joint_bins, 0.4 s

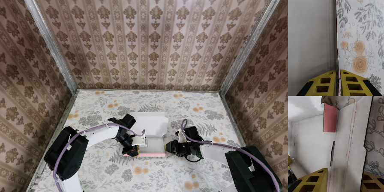R joints 18 91 33 -3 -35 32, 267 -120 29, 21 66 -72, -1 -74 -68, 28. L joints -32 104 65 -45 33 52, 233 52 55, -24 -50 -83, -96 0 27, 1. Camera -81 7 856, 67 2 -74, 3 -100 0

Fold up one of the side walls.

143 121 127 131 150 141 77 121 114 97 168 113 123 0
